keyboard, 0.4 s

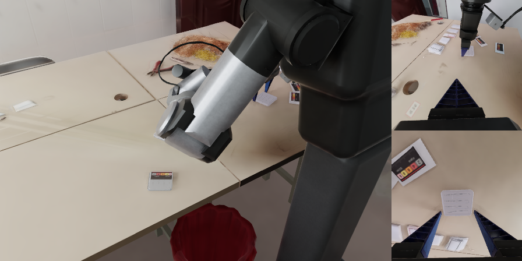R 251 712 1121, -1 100 0, -64 0 -77, 82. L 120 654 992, 48 54 69, 83 -1 -56, 0. Camera 727, 0 62 78, 100 -1 0

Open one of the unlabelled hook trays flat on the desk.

R> a2 f1 x1
